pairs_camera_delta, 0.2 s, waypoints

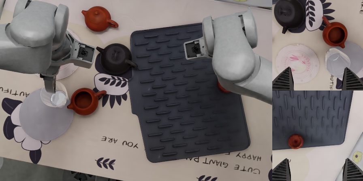R 248 -101 923, 28 -1 96, -16 -99 4, 119. L -209 -58 933, -15 19 97, -18 96 -21, 114. Base. Camera 1035, 0 -22 -98

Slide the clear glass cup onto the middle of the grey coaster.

R: position x=+0 y=-1 z=-1 rotation rx=+0.5 ry=-0.1 rz=+0.2 | L: position x=-8 y=+34 z=+5 rotation rx=+0.3 ry=-0.6 rz=-0.6 grip=-6 | base forward=+0 left=+0 turn_left=+0.0
